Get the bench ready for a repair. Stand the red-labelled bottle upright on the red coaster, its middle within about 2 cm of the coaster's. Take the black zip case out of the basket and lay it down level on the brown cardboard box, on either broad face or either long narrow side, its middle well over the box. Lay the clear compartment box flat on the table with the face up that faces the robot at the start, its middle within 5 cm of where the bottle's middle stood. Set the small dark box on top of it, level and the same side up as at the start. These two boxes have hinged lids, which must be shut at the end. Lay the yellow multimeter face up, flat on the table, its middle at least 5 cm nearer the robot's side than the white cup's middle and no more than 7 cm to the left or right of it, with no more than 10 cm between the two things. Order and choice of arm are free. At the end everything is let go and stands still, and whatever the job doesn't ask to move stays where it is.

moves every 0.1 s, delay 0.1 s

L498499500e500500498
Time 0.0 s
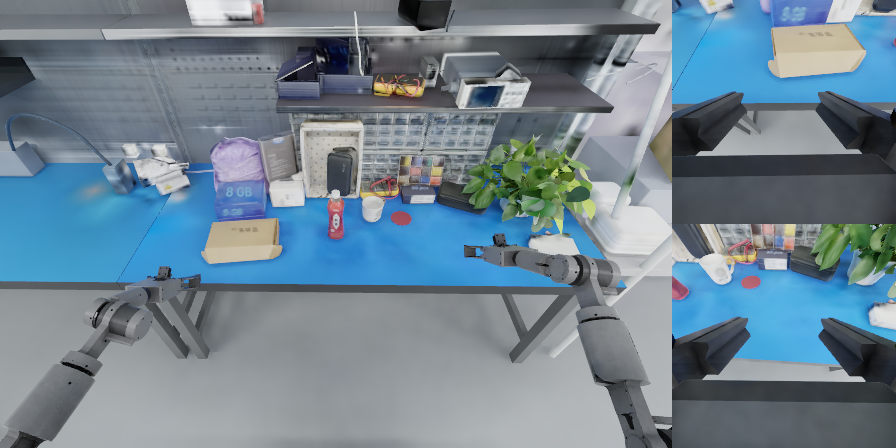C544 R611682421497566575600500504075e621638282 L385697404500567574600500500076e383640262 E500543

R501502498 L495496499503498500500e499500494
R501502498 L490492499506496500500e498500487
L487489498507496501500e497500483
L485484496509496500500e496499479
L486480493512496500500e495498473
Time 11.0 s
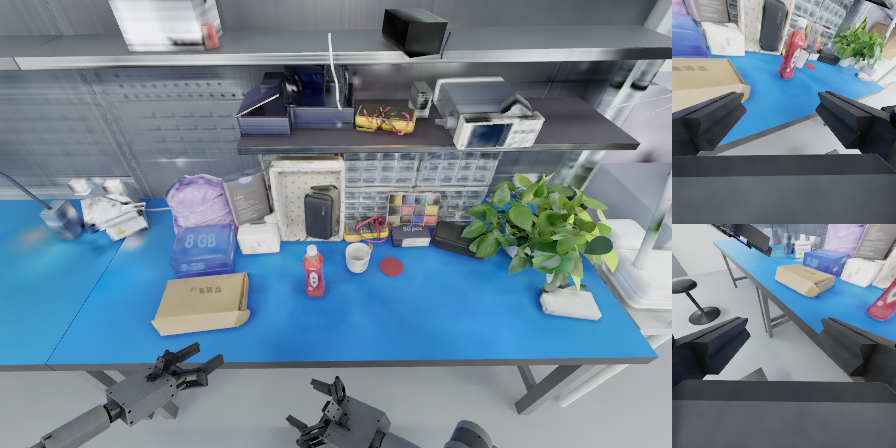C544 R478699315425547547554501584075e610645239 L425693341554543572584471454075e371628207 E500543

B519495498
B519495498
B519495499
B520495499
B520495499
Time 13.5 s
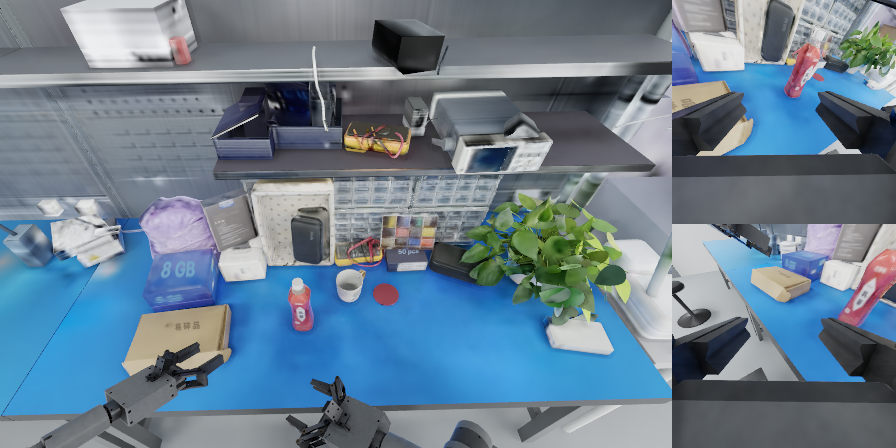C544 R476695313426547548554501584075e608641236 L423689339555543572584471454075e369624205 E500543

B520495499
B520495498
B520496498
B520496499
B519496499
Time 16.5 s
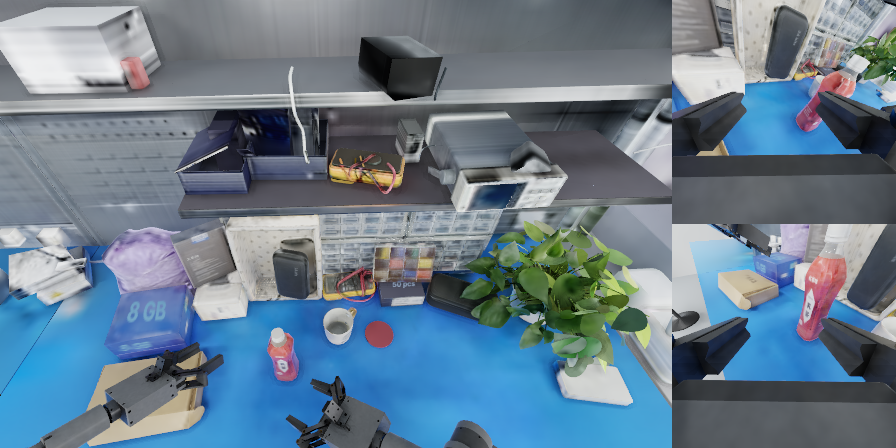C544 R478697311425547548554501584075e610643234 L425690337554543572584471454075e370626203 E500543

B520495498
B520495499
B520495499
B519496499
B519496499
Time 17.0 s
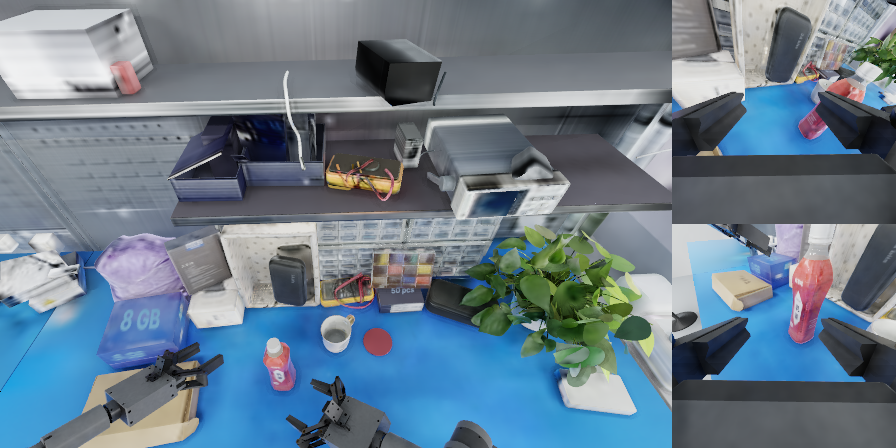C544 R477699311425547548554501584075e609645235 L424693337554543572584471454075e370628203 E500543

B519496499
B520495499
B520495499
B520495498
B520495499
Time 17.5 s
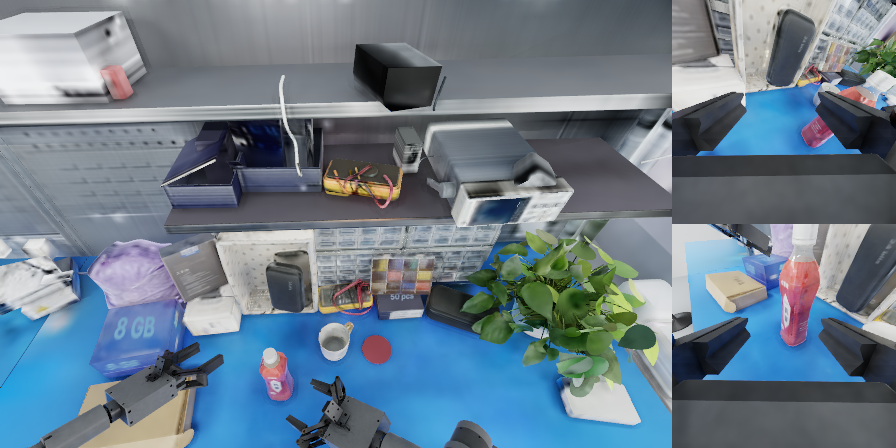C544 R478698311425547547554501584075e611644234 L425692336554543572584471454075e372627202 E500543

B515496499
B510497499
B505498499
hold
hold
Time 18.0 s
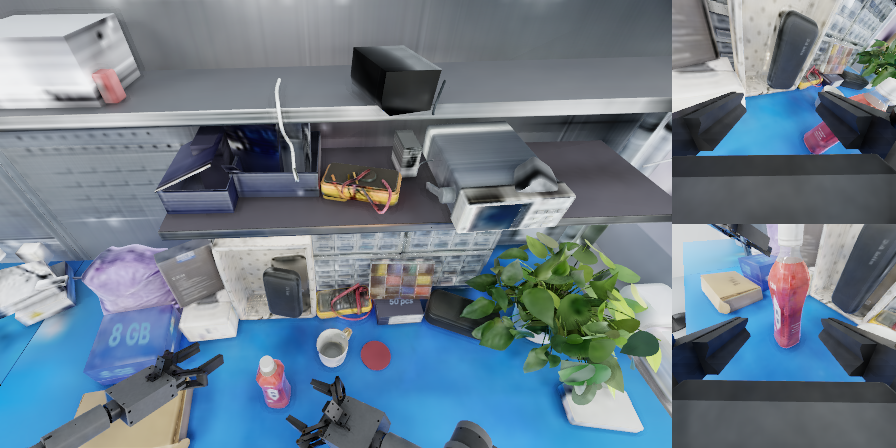C545 R474702309425547548554501584075e606647233 L421695335554543572584471454075e367630201 E500543

hold
R495502504
R492504508
R490504509
R490503509
R489503509
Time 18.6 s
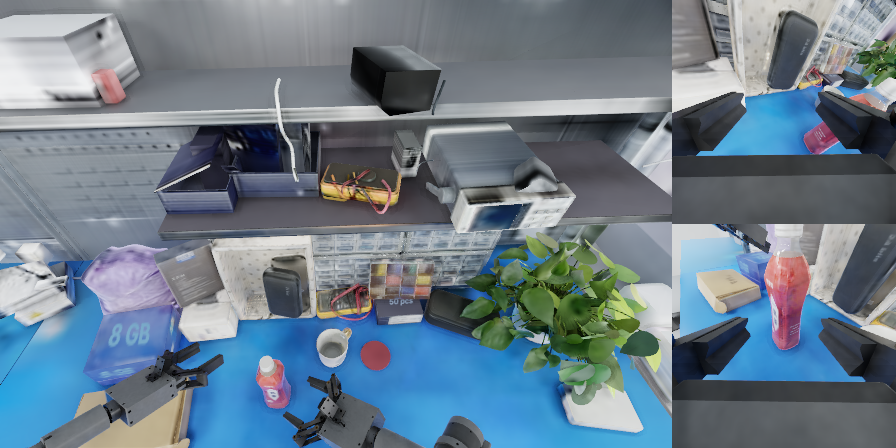C545 R472704311426547548554500584075e604648235 L421695335554543572584471454075e367630201 E500543

R490504509
R492503508500501500500
R491504507
R489505506
R489505507
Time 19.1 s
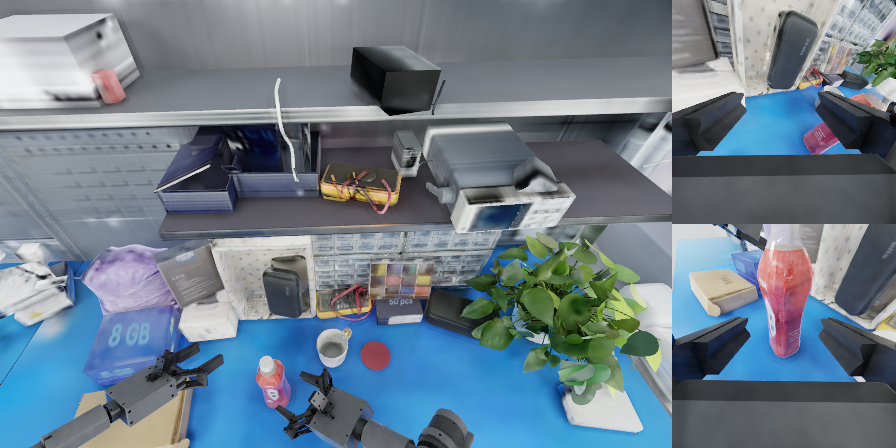C545 R466706316426547548555501584075e597648239 L421695335554543572584471454075e367630201 E500543

R489505507
R490505507
R490505507
R491504506
R494502504
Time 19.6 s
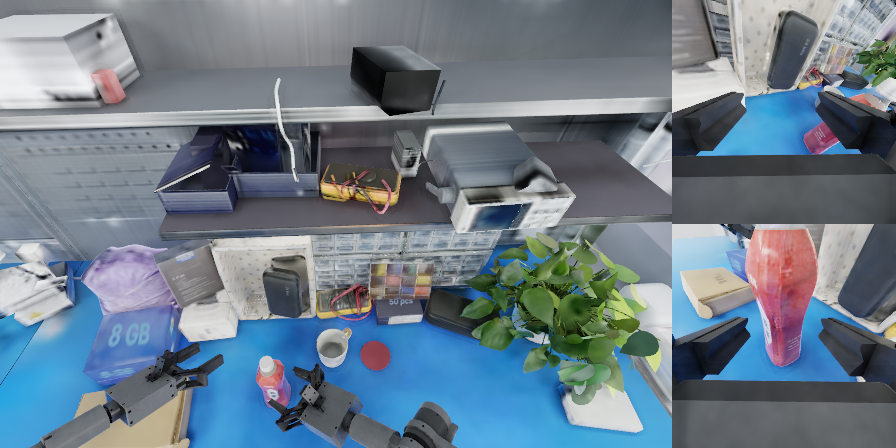C545 R461710320426547548555500583075e592648244 L421695335554543572584471454075e367631201 E500543

R495502503
R494503504
R494503504
R494502504
R494502503
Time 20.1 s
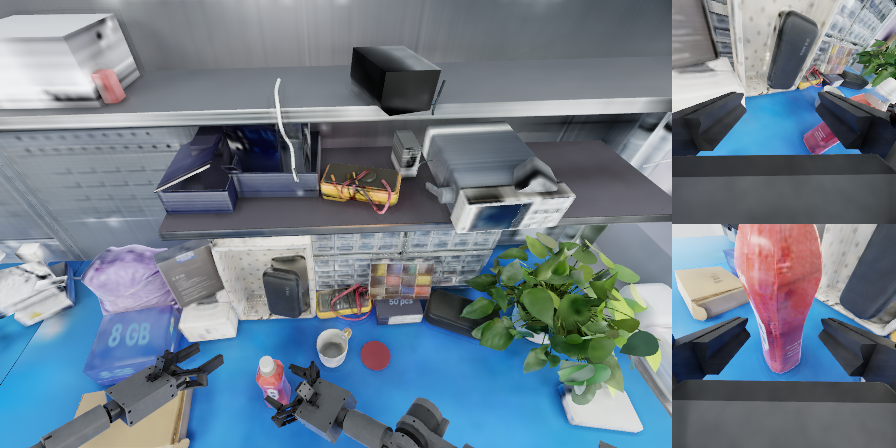C545 R459711322426547549555500583075e589648247 L421695335554543572584471454075e367631201 E500543

R495502503
R496502503
R496501503
R497501502
R497501502
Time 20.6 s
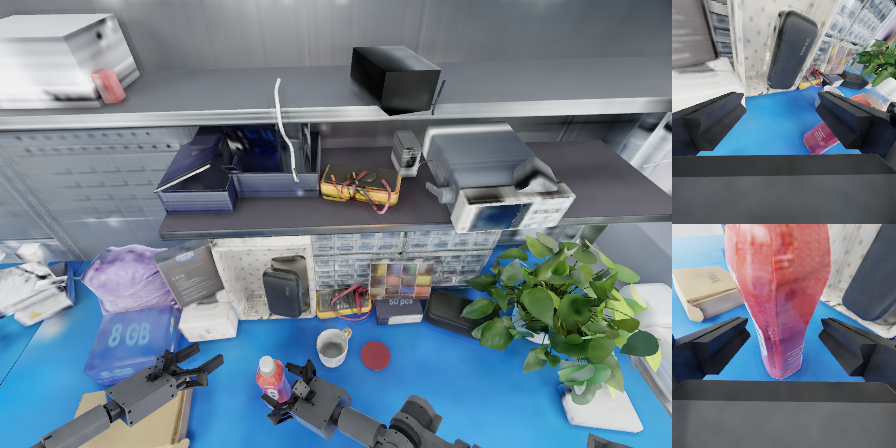C545 R456713324426547549555500583075e586648250 L421695335554543572584471454075e367631201 E500543

R497501502
R497501502
R497501501
R497501501
R497501502e499500507
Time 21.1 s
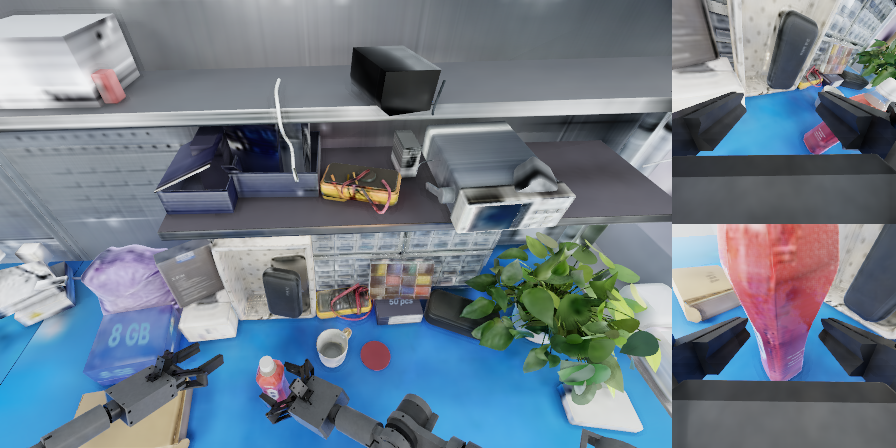C545 R455714324426547549555500583075e585647251 L421695335554543572584471454075e367631201 E500543

R497501502e499500507
R498501502
R497500502
R497501502
R498501501
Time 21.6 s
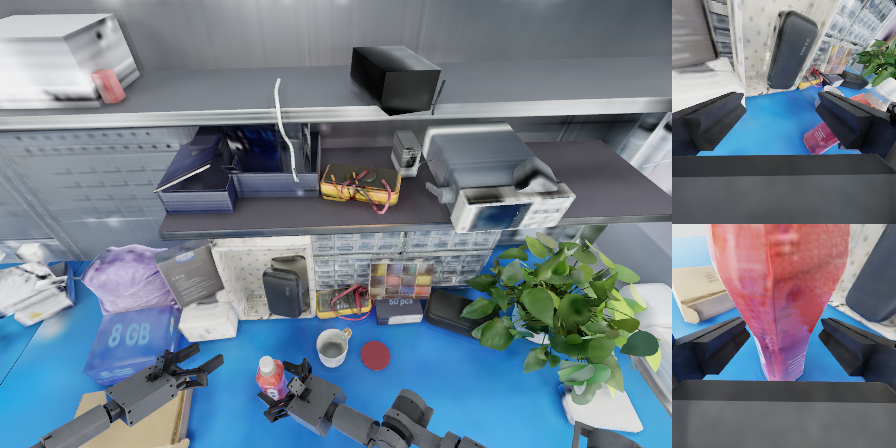C545 R454714325426547549555501583075e584647253 L421695335554543572584471454075e367631201 E500543

hold
hold
hold
hold
R500499500500500500460
R499500500500500500460
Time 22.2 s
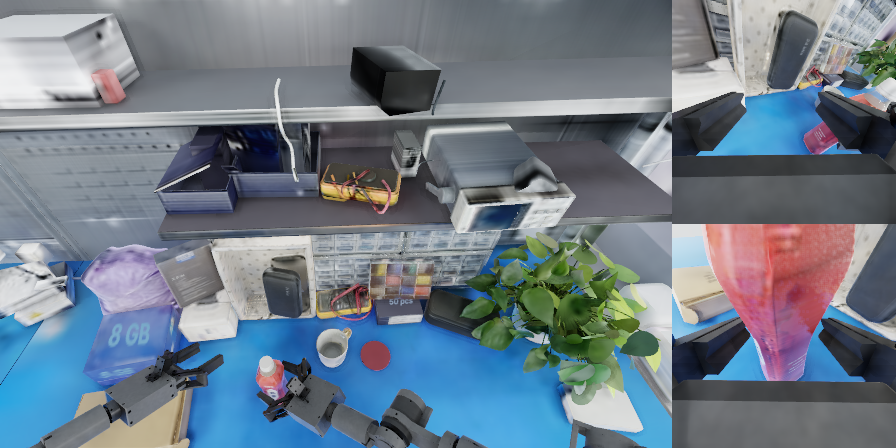C545 R453715325426547549555501583070e583647254 L421695335554543572584471454075e367631201 E500543

R500500500500500500460
R500500500500500500460
R500500501500500500460
R500500500500500500460
R502495496
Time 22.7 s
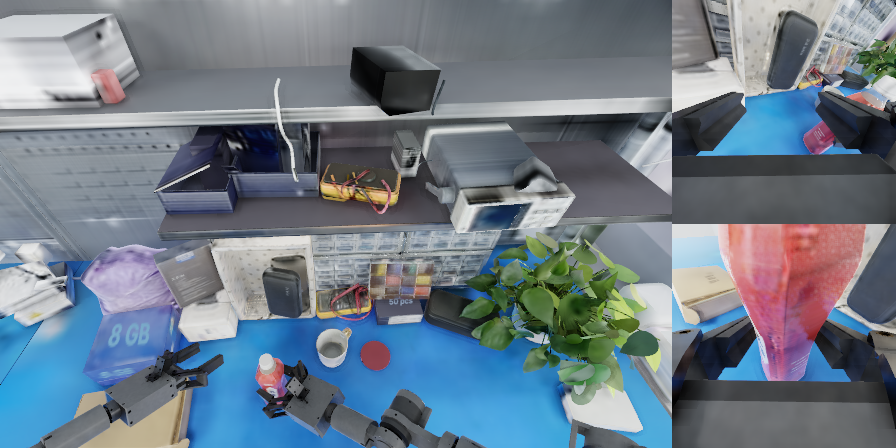C545 R453714325426547548555501583060e584647253 L421695335554543572584471454075e367631201 E500543

R504491493
R505491492
R505490492
R505490491
R505490492
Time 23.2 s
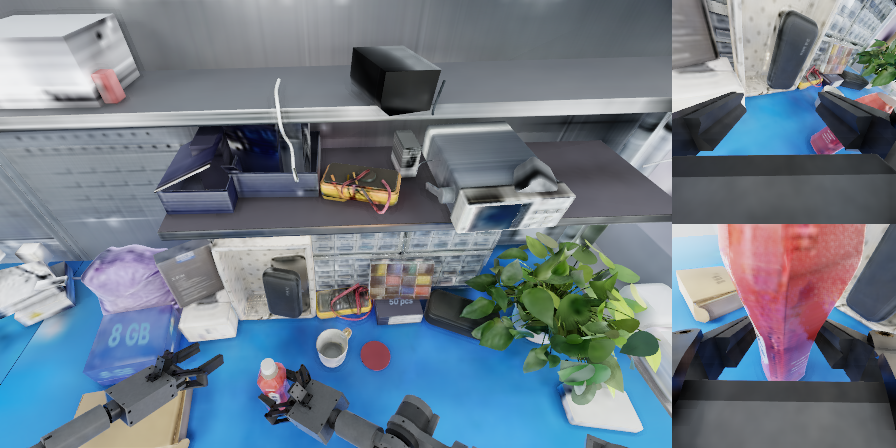C545 R455711321426548548555501584060e586647248 L421695335554543572584471454075e367630201 E500543

R504490492
R504490492
R505489492
R505490491
R505491491
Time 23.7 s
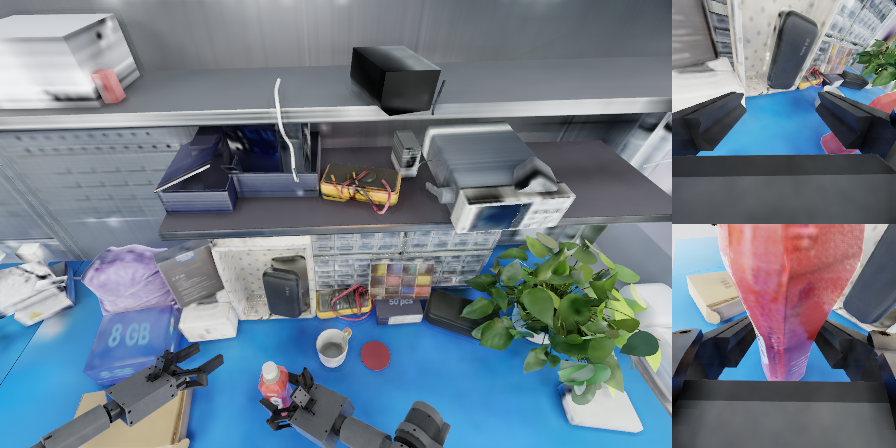C545 R458706317426547548555501584060e590647242 L421695335554543572584471454075e367631201 E500543

R505491492
R505491492
R504489492e508500496
R504489491e509501497
R505489492
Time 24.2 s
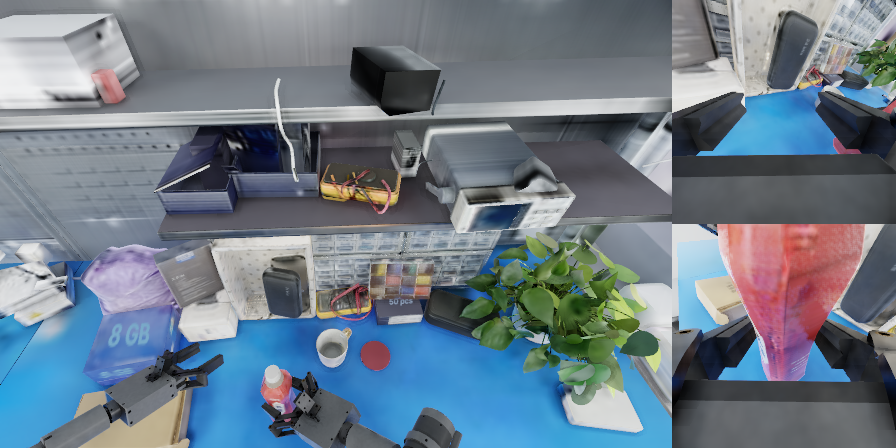C545 R460701313427548548555501583060e593647237 L421695335554543572584471454075e367631201 E500543

R505490492
R505491492
R502495496
R500498499
hold
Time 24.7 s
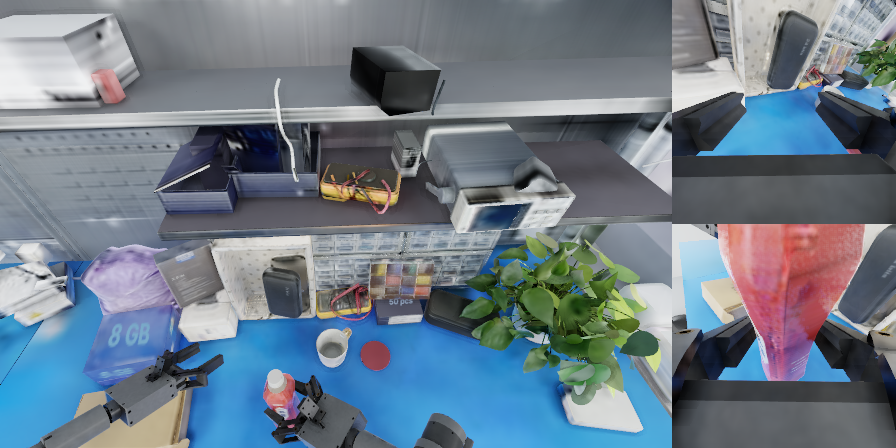C545 R463697309427548548555501583060e596647234 L421695335554543572584471454075e367630201 E500543

hold
R509504496e509500498
R533515486501499500490e535501493
R560526472502497499490e564498487
R577530457501495499490e582490483
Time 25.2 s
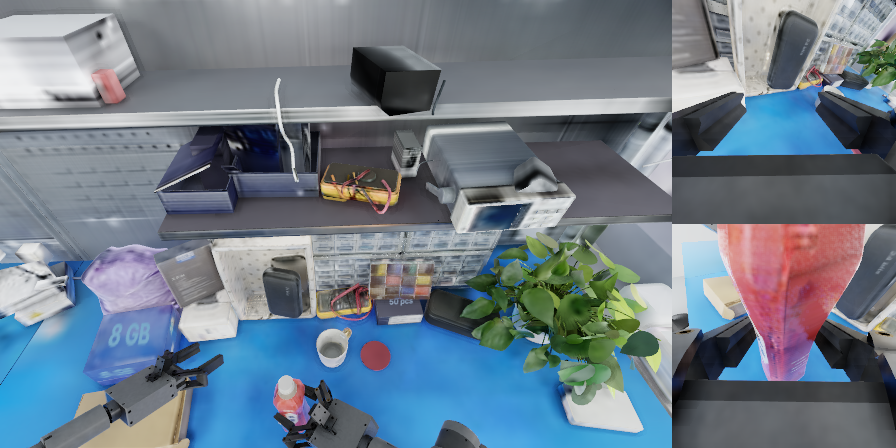C545 R471700306426547548554499584060e605646232 L421695335554543572584471454075e367630201 E500543

R580524447499494500490e586482482
R570516448498495500490e574477485
R547509465498497500490e548482491
R518502485e519492496
R504500497
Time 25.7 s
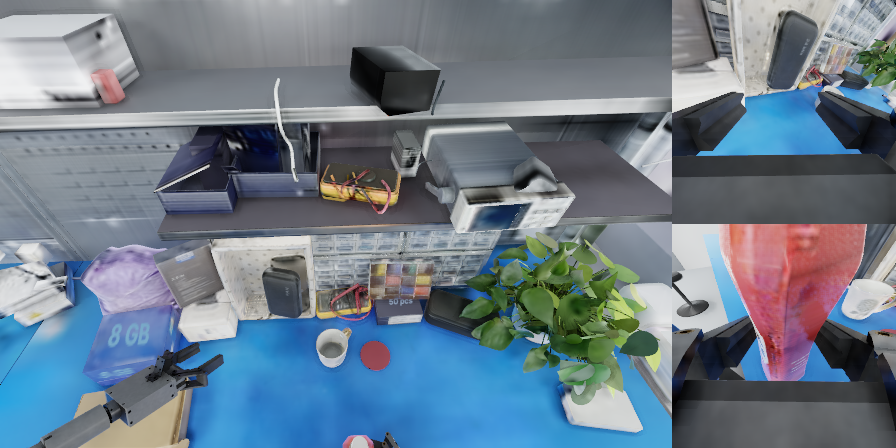C545 R503710283422548541547501588060e639639225 L421695335554543572584471454075e367630201 E500543

hold
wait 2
R500502500
R500505500
R500505501
R499504500
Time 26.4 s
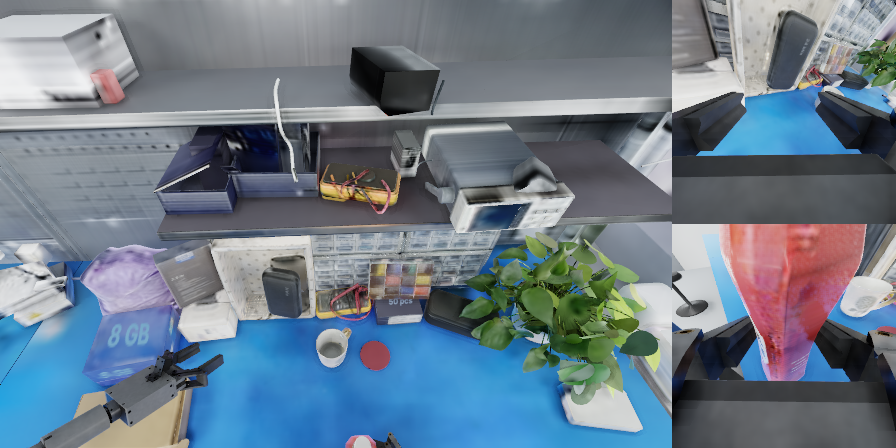C545 R504711283422548541547501588060e639639225 L421695335554543572584471454075e367630201 E500543

R499503500
R500503500
R500503500
R500503500
R500503500
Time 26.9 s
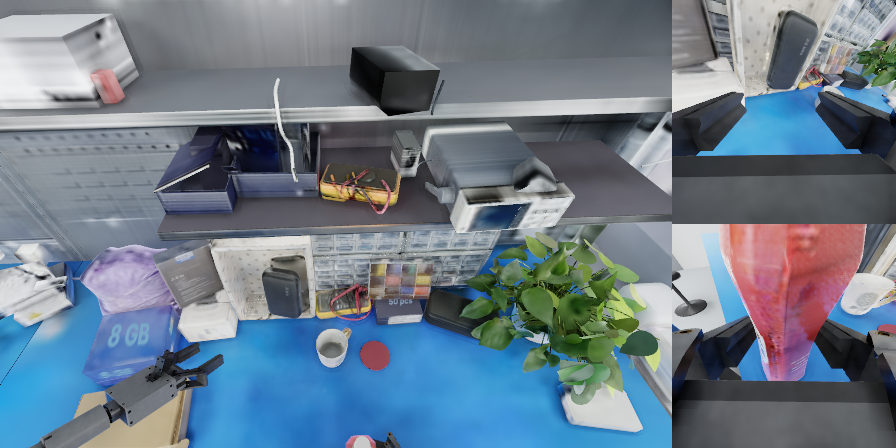C545 R504713284422548541547500588060e639639226 L421695335554543572584471454075e367630201 E500543

R500503500
R499503500
R499503500
R500502500
R500503500
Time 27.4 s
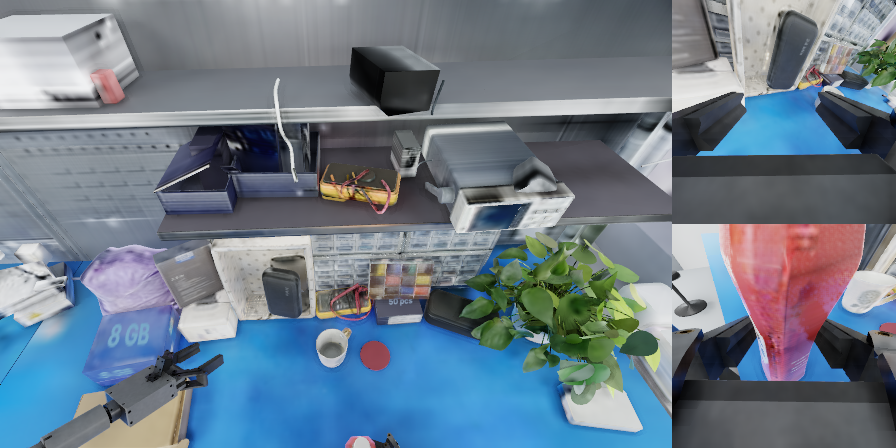C545 R504714284422547541547500588060e638640227 L421695335554543572584471454075e367630201 E500543

R500504500
R499502500
hold
hold
hold
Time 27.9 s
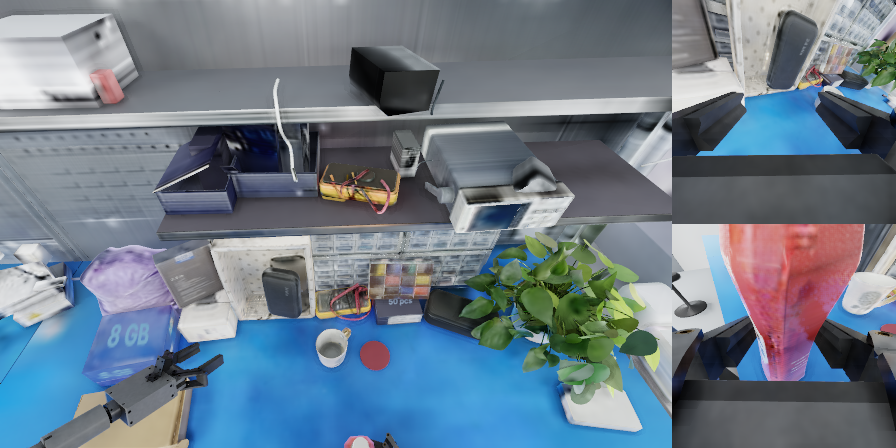C545 R504714284422547542547500588060e638640227 L421695335554543572584471454075e367630201 E500543

hold
R500500500500500500516
R500500500500500500516
R500500500500500500515
R500500500500500500507
hold
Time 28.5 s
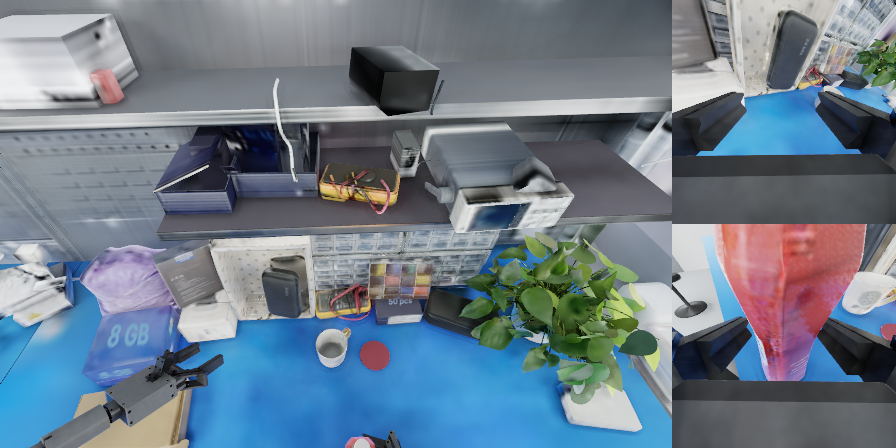C545 R504714284422547542547501588073e638640227 L421695335554543572584471454075e367630201 E500543

hold
hold
R505497498
R510494495
R511494494
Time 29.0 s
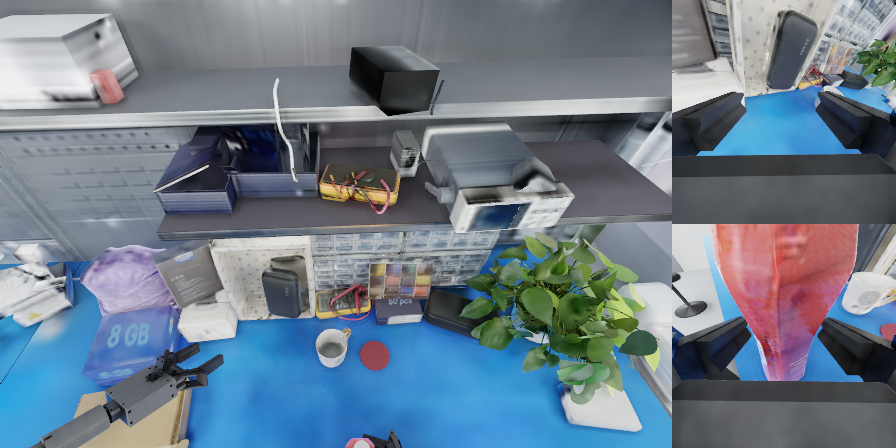C545 R504714284422547542547501588073e639640227 L421695335554543572584471454075e367630201 E500543

R511494494
R511494494
R512494494
R512494494
R508496496
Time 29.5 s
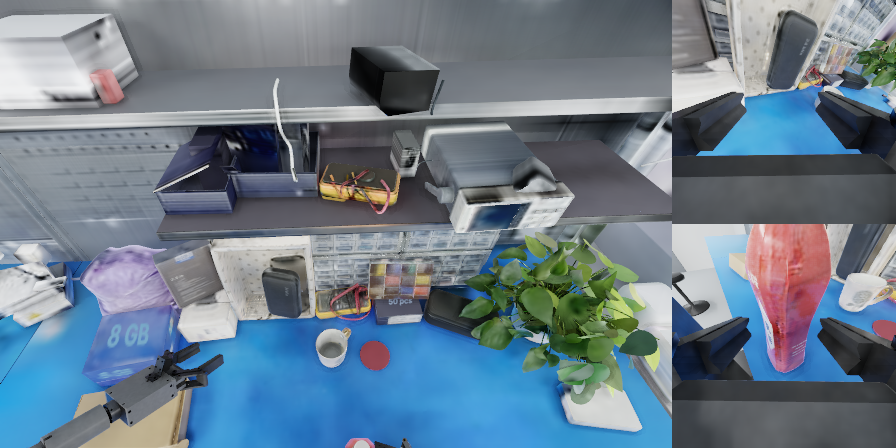C545 R510711280422547541547501588073e644636224 L421695335554543572584471454075e367630201 E500543

R507494497
R508491496
R509491495
R509491495
R509490495
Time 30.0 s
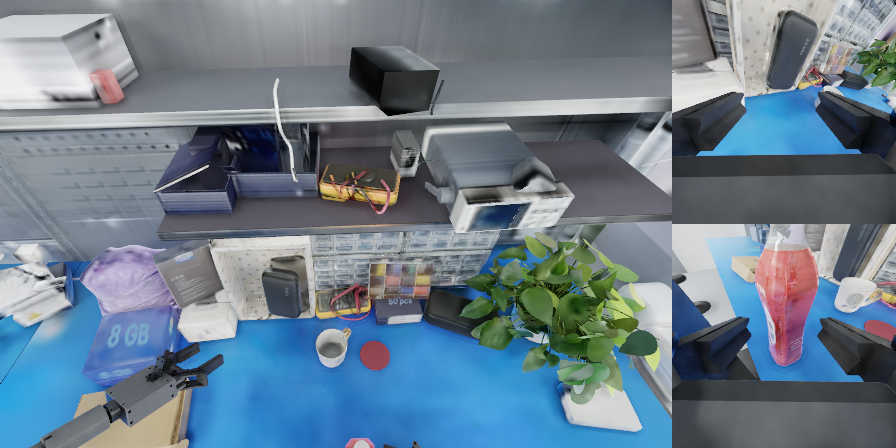C545 R514706278422546541547501588073e649633221 L421695335554543572584471454075e367630201 E500543

R509491495
R509491495
R506494497
R505493498
R506489497
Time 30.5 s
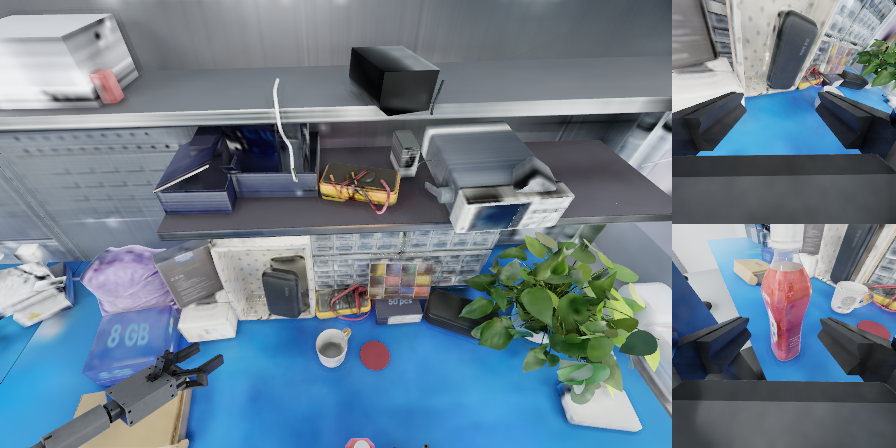C545 R518702275422547541547501588073e653629219 L421695335554543572584471454075e367630201 E500543

R506488497
R506488497
R506488497
R505488497
R506488497
